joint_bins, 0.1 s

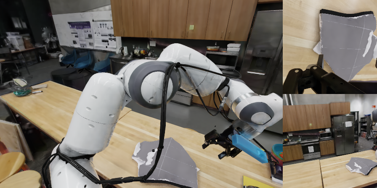R joints -26 29 -21 -96 24 92 -72, 436 -316 194, -17 51 -84, -26 80 54, 88. Camera -125 -302 742, 77 46 -44, 50 -87 -4

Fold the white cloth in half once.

done
